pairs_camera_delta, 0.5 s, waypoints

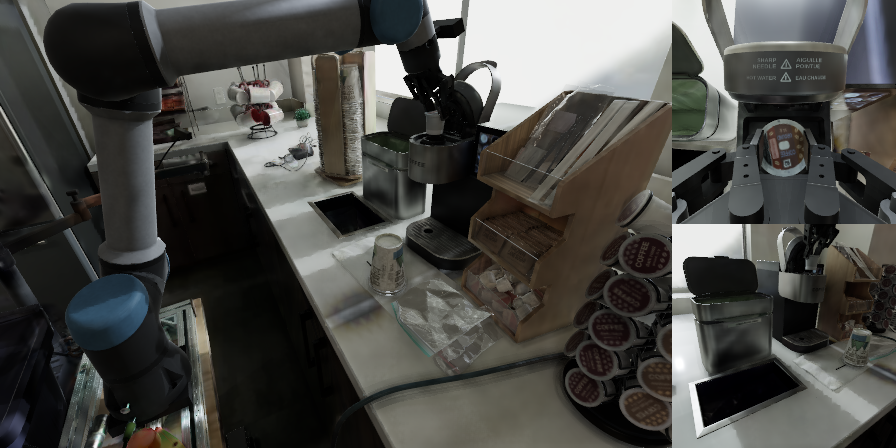R 225 -255 735, 44 66 60, 45 42 -79, 33. Camera 520, -8 -86 -50

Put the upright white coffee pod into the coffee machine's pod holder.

position x=+3 y=+5 z=+4 rotation rx=-0.1 ry=+0.1 rz=+0.1 grip=-33
